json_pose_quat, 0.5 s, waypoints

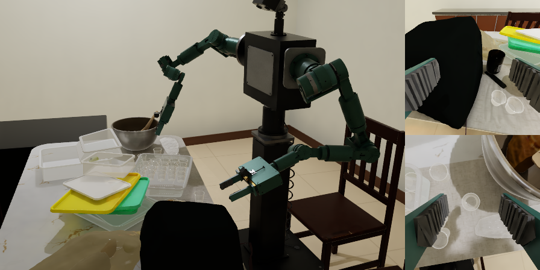R 387 -389 141, 40 -12 -91, -29 -96 0, 58. L 366 460 205, 94 -1 -34, -1 -100 0, 80. Camera 902 1676 888, -32 -88 -34, -94 34 0
{"right": {"position": [0.387, -0.389, 0.141], "rotation": [0.030, 0.967, -0.143, 0.210], "gripper": 0.058}, "left": {"position": [0.366, 0.460, 0.205], "rotation": [0.005, 0.820, -0.005, 0.573], "gripper": 0.080}}

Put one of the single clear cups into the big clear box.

{"right": {"position": [0.394, -0.388, 0.072], "rotation": [0.058, 0.942, -0.213, 0.252]}, "left": {"position": [0.367, 0.461, 0.208], "rotation": [0.005, 0.819, -0.004, 0.573]}}
